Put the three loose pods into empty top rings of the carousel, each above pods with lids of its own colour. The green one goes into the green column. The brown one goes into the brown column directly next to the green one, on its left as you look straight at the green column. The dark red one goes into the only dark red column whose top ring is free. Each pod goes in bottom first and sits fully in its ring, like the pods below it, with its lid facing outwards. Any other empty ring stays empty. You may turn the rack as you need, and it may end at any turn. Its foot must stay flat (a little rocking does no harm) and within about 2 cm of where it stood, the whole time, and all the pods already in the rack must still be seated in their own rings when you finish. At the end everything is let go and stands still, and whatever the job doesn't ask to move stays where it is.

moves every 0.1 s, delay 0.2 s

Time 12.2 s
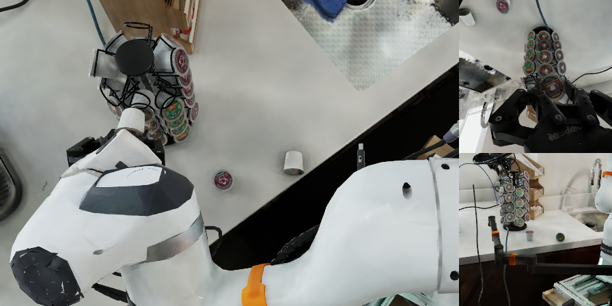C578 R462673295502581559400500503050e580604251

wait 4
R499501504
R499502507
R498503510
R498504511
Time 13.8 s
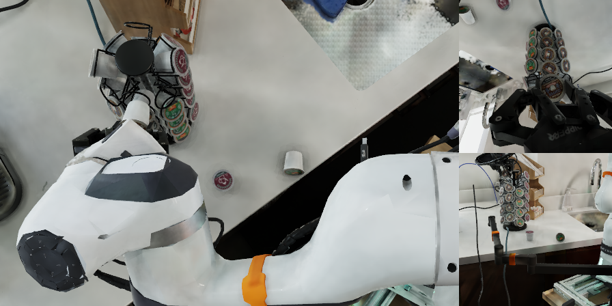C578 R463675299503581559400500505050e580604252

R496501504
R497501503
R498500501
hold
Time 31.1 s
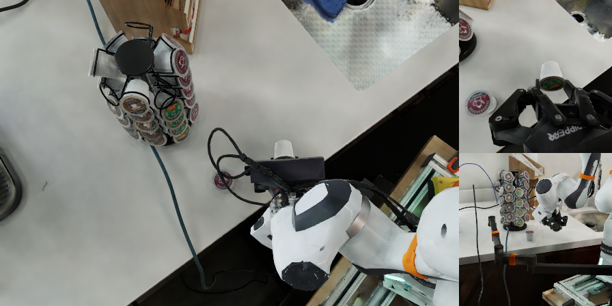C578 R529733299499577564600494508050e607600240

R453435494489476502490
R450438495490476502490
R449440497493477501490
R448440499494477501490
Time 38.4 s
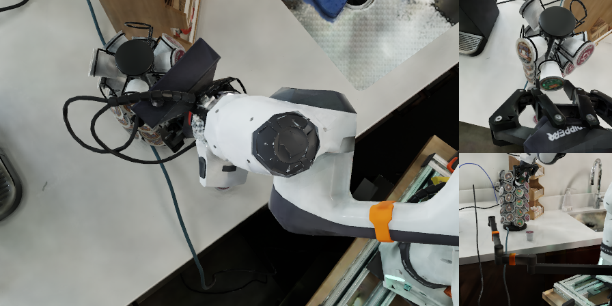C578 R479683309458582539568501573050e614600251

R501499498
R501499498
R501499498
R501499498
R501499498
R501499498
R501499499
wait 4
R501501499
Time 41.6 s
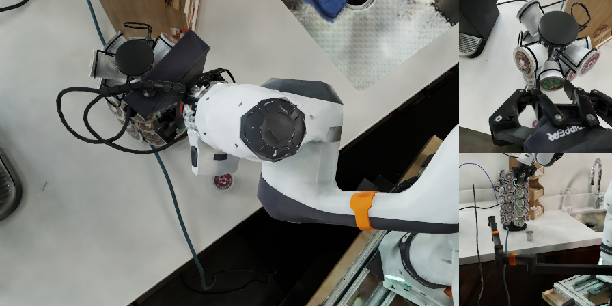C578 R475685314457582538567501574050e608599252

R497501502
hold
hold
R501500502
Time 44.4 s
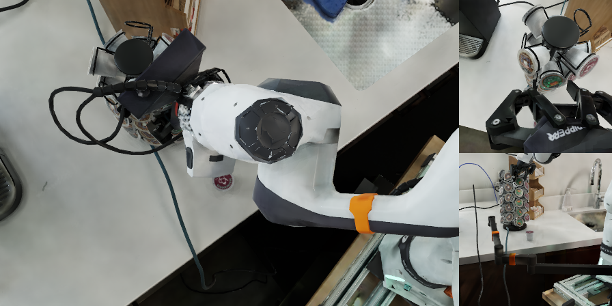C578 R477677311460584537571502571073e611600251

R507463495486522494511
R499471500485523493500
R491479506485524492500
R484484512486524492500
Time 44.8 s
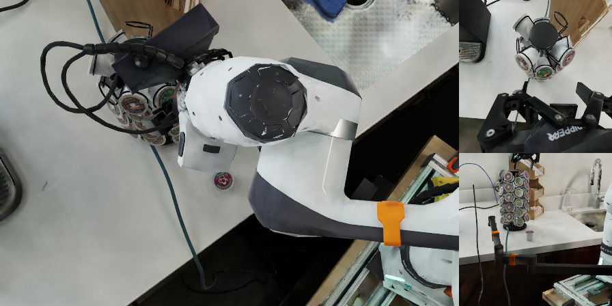C578 R481666309469590532581507558088e613600250

R476489519486524491500
R471493525486524491500
R466497532486525491500
R464500536487524491500
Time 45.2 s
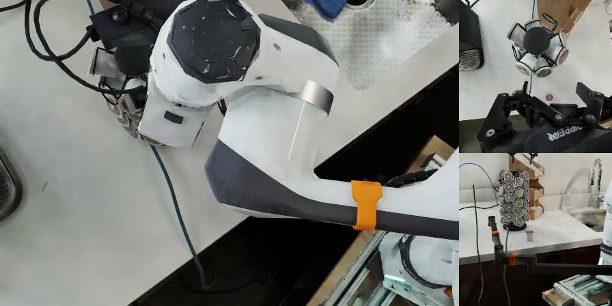C578 R476661313482596521592510537088e599600253

R471501530491519492500
R473503528492517492500
R476503524493516493500
R479502521494515494500
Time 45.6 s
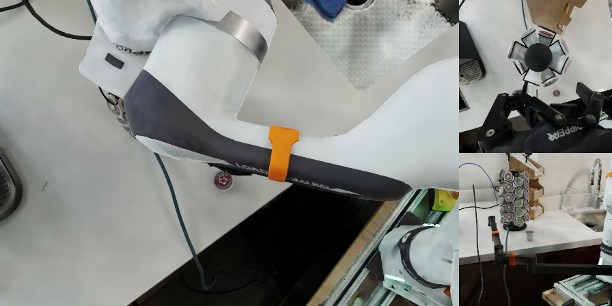C578 R469662320489599513597508522088e584603257

R482501520495513494500
R487501515496511495500
R491503511496511495500
R494504508496511495500
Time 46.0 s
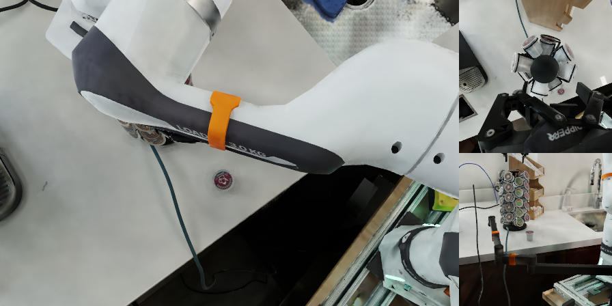C578 R463663325493600507599506513088e572608261

R497505507496511495500
R498506507496511496500
R498507506496511496500
R499507506496511495500
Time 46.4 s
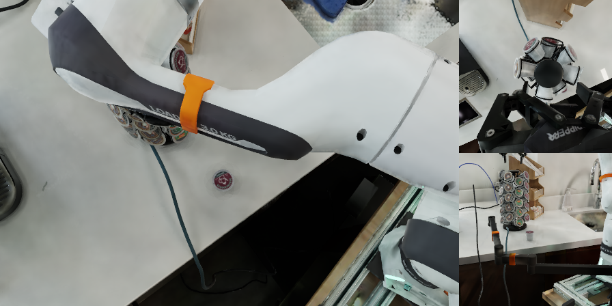C578 R461666327496600503600504506088e565612264

R500505505497510495500
R500502504499508496500
R501500503500507497500
R503499501500506497500
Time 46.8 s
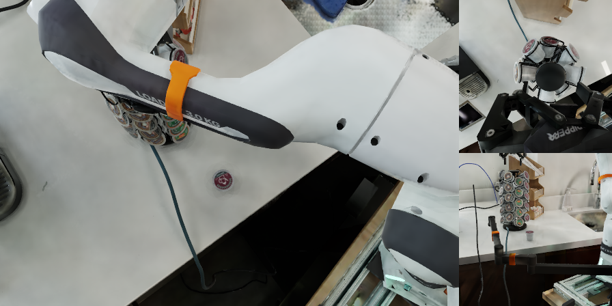C578 R460668328498600500600502502088e563614265

R504498501500506497500
R505498501500505497500
R503499501500504498500
R502500501501503498500
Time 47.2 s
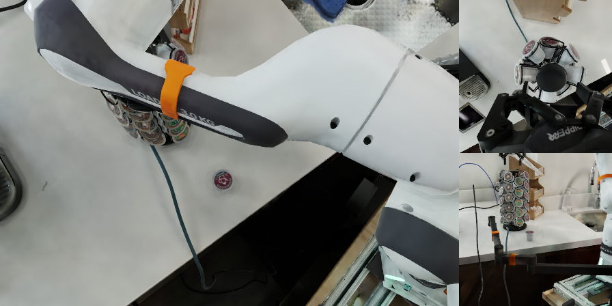C578 R460667328499600499600501498088e561615266

hold
hold
hold
hold
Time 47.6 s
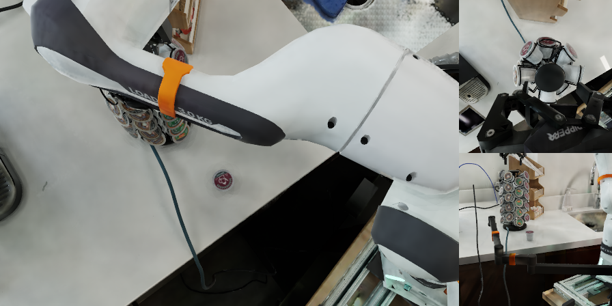C578 R461667328500600499600500496088e561616266

hold
hold
hold
hold
R502500501
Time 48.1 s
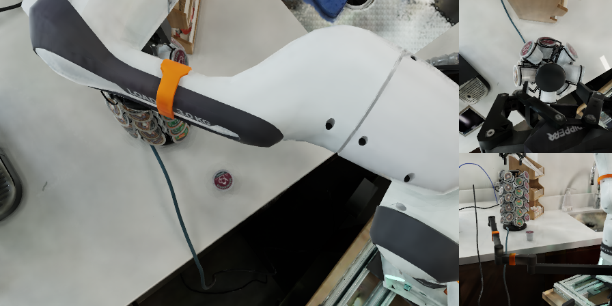C578 R460667328500600500600500496088e561616266

R502500501
hold
hold
hold
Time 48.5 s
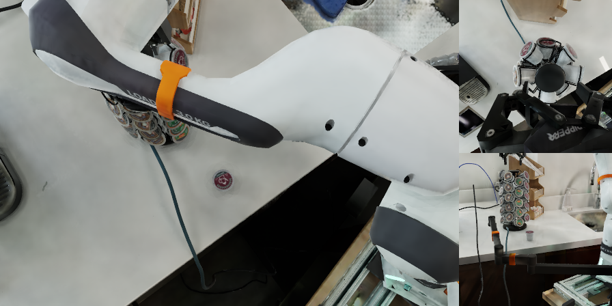C578 R461667329501600500600499496088e561616266

hold
R501505500
R501510500
R501513501
R500512501
R498511502
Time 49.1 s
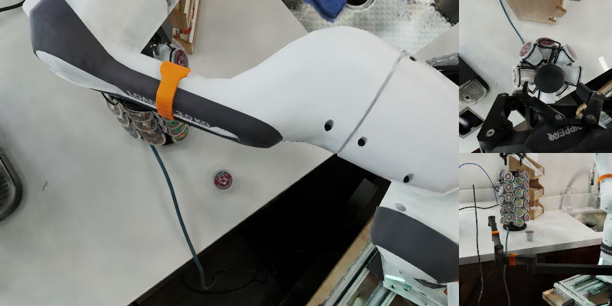C578 R461669329502600500600498496088e561616266

R498511502
R497511502
R498512501
R498511501
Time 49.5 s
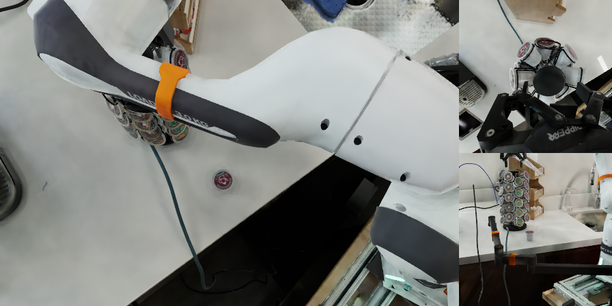C578 R461671329502600500600498496088e561616266

R498508500
R498505500
R498503500500499503460
R498502500500499503460
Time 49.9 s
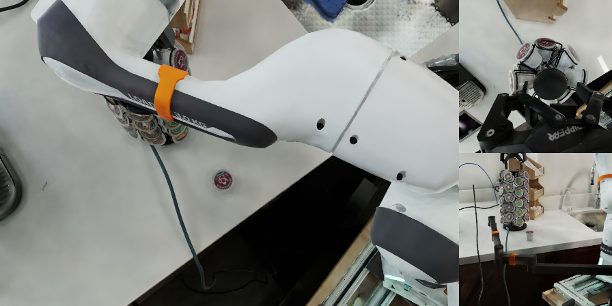C578 R461674329502600500600498496087e561616266

R498502499500499502460
R499501499500499502460
R499501499500499502460
R499501498500499502460
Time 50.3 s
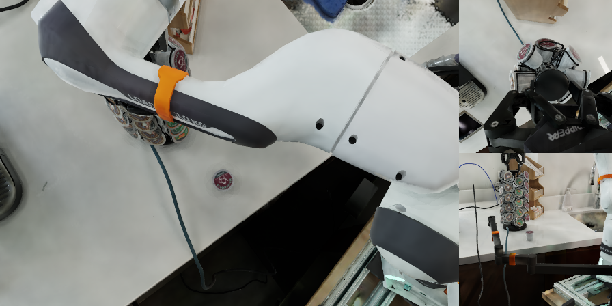C578 R461674330502600500600498496066e561615266

R499501498500499502460
R498501498
R497501499
R497501499
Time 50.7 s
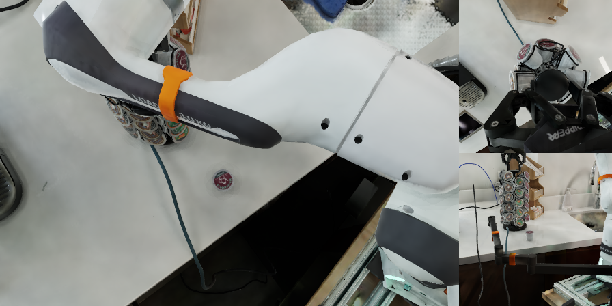C578 R462674329501600501600499496067e562615266

R497501500
R497501500499507501490
R497501501499515501490
R497501501499531501490
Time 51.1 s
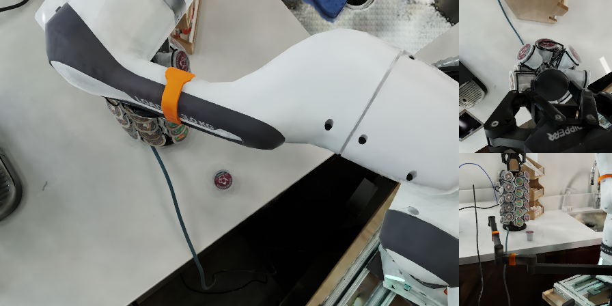C578 R462674329501600501600499496067e563614265

R497501501499543501490
R497501501499551501490
R497501501500554501490
R496501501500556501490
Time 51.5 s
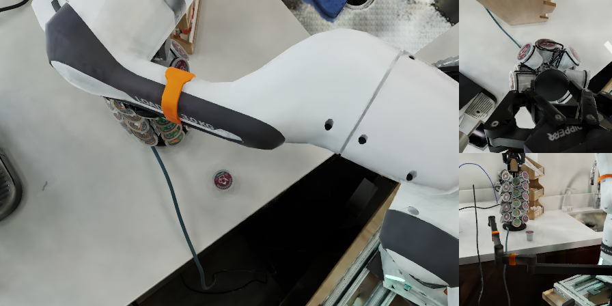C578 R462674329501600500590499457067e562614265

R496501501500557501490
R496501502500557501490
R496501503500557501490
R497501504500549501490
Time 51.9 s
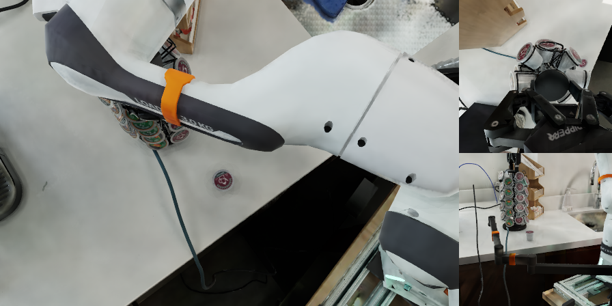C578 R462674328501600500561499421067e562614265

R498501505500541500490
R498501505501527500490
R498501504501517500490
R498501504501510500490
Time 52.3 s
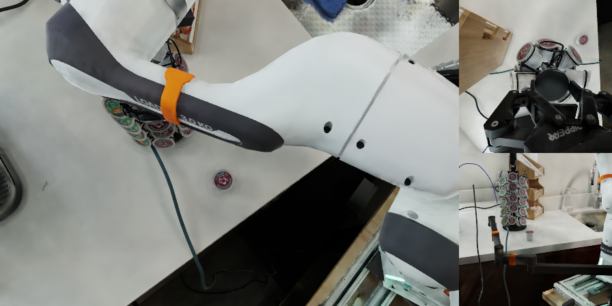C578 R462674328500600499524499403067e562614264

R498501504501506500490
R499501504501505499490
R499501504501504499490
R499501504501503499490
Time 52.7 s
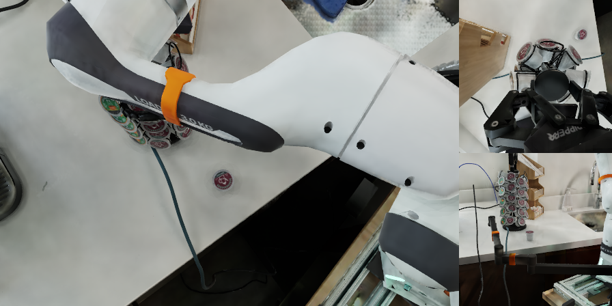C578 R461674328500600499518499402067e562614264

R499501504
R499501505
R499501505
R499501504
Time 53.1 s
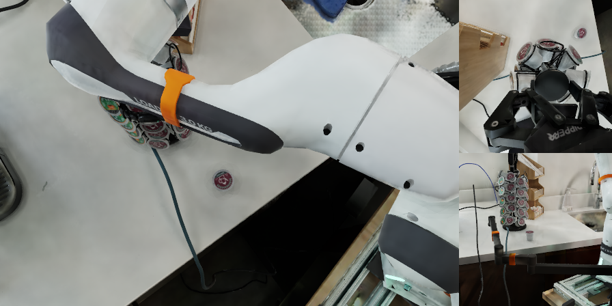C578 R462674328500600499515499401067e562614264

R499501504
R499501504501500499514
R499501503501500499512
R499500503501500499512
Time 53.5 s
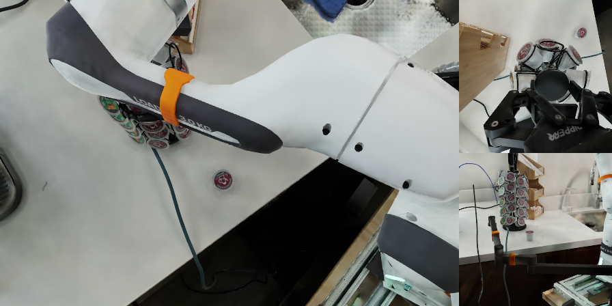C578 R461674329500600499515499401067e562614264

R500500501500500499506
R501497498
R502495497
R503495497
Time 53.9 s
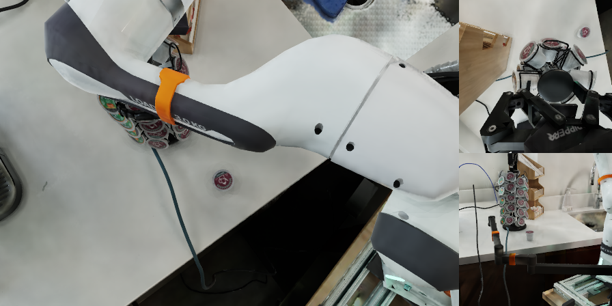C578 R460675330500600501515501401079e561615264

R504496497
R504497497
R504498497
R504499498
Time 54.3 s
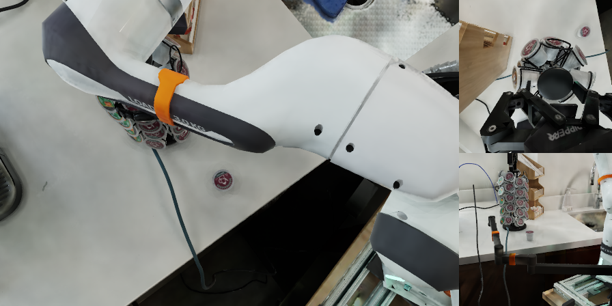C578 R460674330500600501515501401079e561615264

R507485494
R510470490500499499500
R518472479500498498494
R525478469501498498494
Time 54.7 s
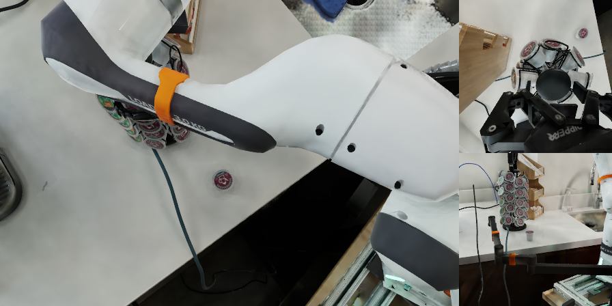C578 R462672329501600500515500401079e562614264

R531489462501498497500
R528498464
R531506461499498498500
R534511460499498497500
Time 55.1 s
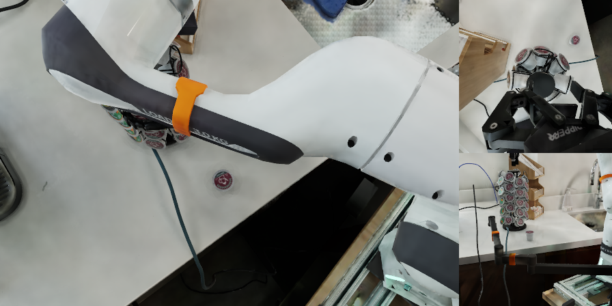C578 R467665322504600502517501401072e567611261

R537514458500497497500
R531513464
R530516464501497499500
R530520464501497500500
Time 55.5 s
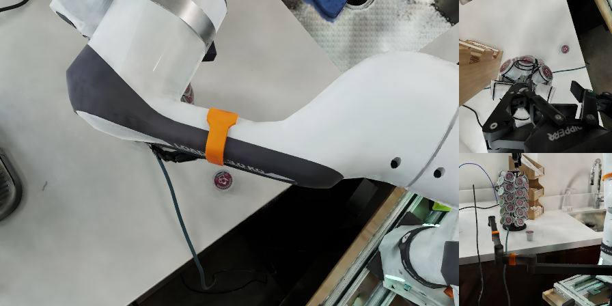C578 R477667312510599502519500402072e577605257

R532524462501497499500
R527522468
R526526469501497500500
R525531470501497500500
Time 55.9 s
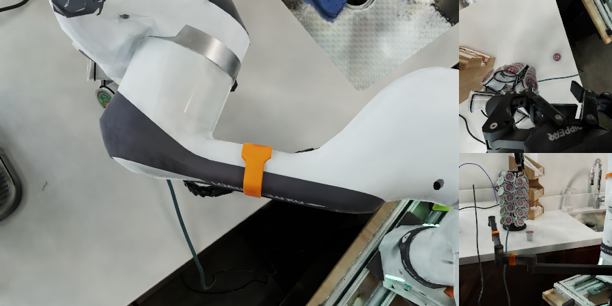C578 R484671304514599503521500402072e584603255

R526537469502497499500
R521532474502497499500
R518535476502497499500
R516539479501497500500
